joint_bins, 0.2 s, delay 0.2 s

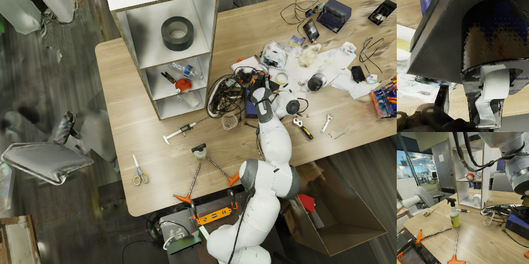R joints -36 48 6 -83 41 164 -55, 725 -448 190, 61 -13 -78, 25 97 4, 80. Camera 239 118 1427, 26 -8 -96, -25 -97 2

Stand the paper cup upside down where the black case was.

131 107 129 106 137 136 143 254
